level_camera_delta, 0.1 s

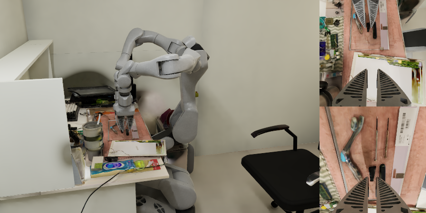R -245 773 1717, 5 96 -29, 99 0 15, 20. L -194 689 1514, -4 97 26, 99 0 14, 27. Base. Camera 805, 0 34 94, 100 0 0

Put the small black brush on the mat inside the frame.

R500476509500500500502 L500500500500500500501
